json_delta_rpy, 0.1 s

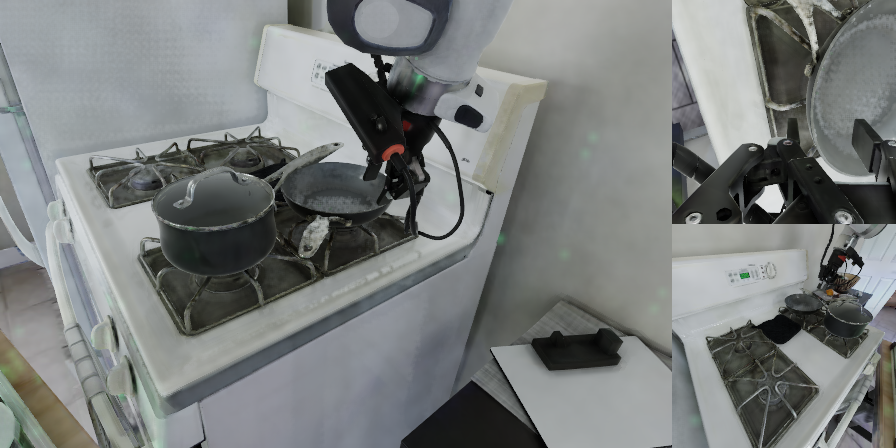R 549 -186 163, 17 36 -92, 39 83 40, 45. Camera 65 -472 437, 68 51 -52, 62 -78 5

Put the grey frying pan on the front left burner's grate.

{"arm": {"position": {"x": 0.6, "y": 2.1, "z": -4.9}, "rotation": {"roll": 0.2, "pitch": 0.1, "yaw": 0.0}}}
